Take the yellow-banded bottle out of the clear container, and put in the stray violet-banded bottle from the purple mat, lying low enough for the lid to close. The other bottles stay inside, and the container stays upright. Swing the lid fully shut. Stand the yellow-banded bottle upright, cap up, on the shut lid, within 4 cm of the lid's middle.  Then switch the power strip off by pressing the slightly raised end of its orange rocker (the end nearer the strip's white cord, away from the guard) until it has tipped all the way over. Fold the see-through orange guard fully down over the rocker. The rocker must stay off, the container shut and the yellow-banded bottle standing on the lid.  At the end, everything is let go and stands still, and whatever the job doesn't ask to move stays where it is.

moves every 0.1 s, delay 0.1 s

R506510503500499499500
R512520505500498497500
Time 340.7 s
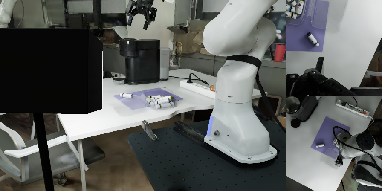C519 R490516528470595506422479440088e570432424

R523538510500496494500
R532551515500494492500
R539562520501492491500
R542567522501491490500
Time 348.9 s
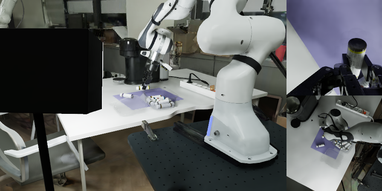C519 R498601582465593494516500401024e554471496

R503488504
R503491502
R502494499
R500496497
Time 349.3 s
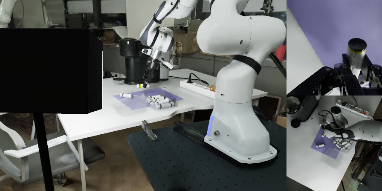C519 R499599584463593493517500401024e555471496

R499498497
R499499497
R501500497
R501500497
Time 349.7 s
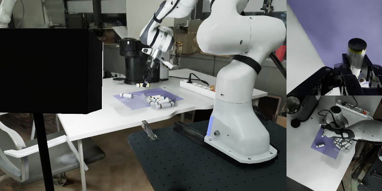C519 R498598584462592493517500402024e555471496

R502500497
R502500498
R501500499
R501500500
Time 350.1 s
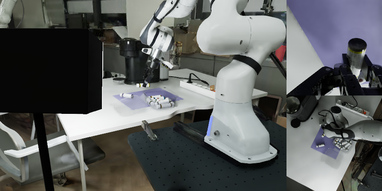C519 R498598583462592493518500402024e555470496

hold
hold
hold
hold
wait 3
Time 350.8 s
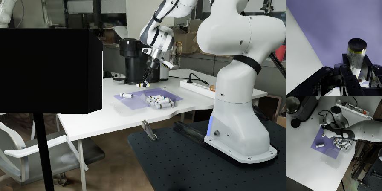C519 R499598583463592493518499402024e555470496

R501512501
R502524501
R502530502
R501533504
R499531505
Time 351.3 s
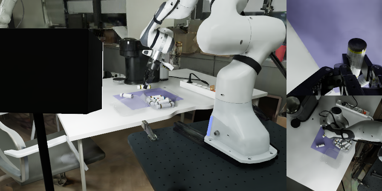C519 R500603581463593492517498401024e555472497

R497527506
R496519508
R496513509
R495508510
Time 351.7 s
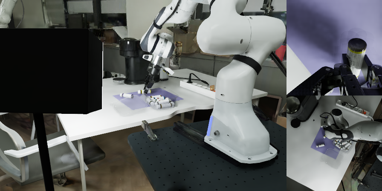C519 R500608580464593492516498401024e555474498

R495507511502499501490
R496506511
R496507510
R497507508
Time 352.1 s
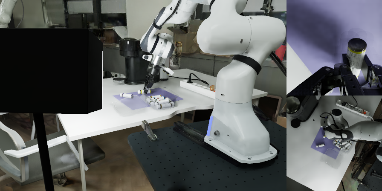C519 R500608581464593492516498401024e555475498

R498507506
R498505504
R499502502
hold
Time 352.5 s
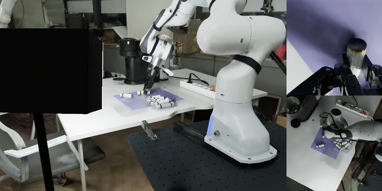C519 R500609583463593493517499401024e554477499

hold
hold
R500500499500500500525
R500500499500500500525
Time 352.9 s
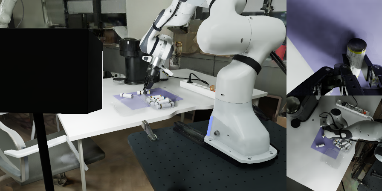C519 R499609583463593493517500401024e554477500

R500500499500500500525
R500499499500500500517
R500499499500500500509
R500498499
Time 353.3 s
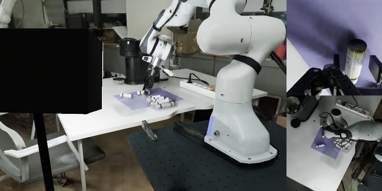C519 R499610583463593493517500401049e554477499

R500498499
R500498499
R500498499
R500498499
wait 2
R501487499
R501475499
R497456496
R494441492
R486444481497508494500
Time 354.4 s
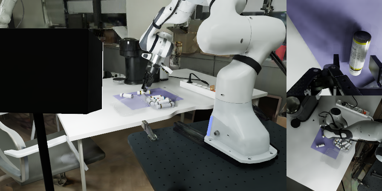C519 R497602586462592496517503402048e553473497

R481453473496517488500
R472469465495524482500
R466481460495528478500
R464487461496530477500
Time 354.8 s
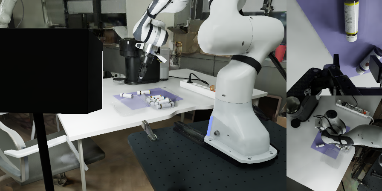C519 R490591582470595499503499400048e548466491

R465489465497531478500
R474490471497528480500
R481490477497525482500
R491491487497520486500
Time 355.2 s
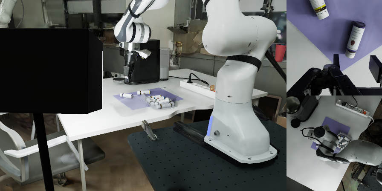C519 R474588570490600502473499404048e534463482

R497492494498516489500
R503495499498510492500
R507498502498507494500
R508501502498504495500
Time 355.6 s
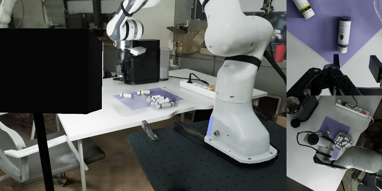C519 R471585568496600501463500407048e530463479

R508502502499503496500
R506502502499503496500
R505502501499503496500
R503502501499502497500
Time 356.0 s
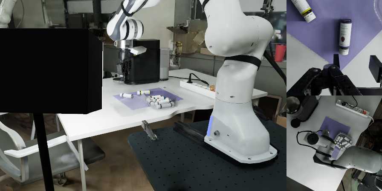C519 R472585568498600501461500408048e529463479

R501501501
hold
hold
hold
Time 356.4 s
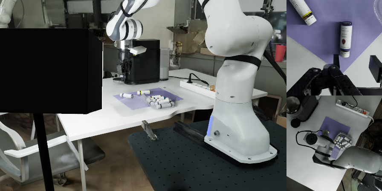C519 R473586569500600500460500408048e529464479

R502513499
R504525499
R505540499
R506551500
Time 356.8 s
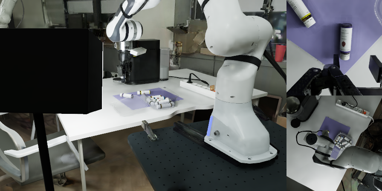C519 R474589568501600499460500408048e528466480

R504548502
R502541503
R500531503502500503500
R498523504502500503500
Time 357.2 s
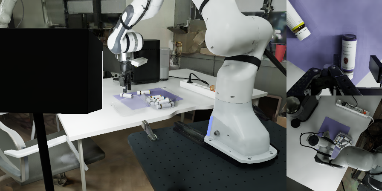C519 R476604567503600499460500408048e525472484

R496519505501500504500
R495518505501500504500
R495513505501500504500
R495509504501500504500
